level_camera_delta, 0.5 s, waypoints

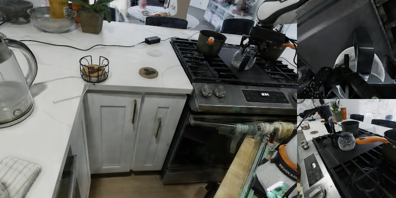R 592 334 897, 9 98 19, -92 1 40, 55. Camera 461, 9 62 78, 99 -14 0

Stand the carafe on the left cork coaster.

R498521497500502501499
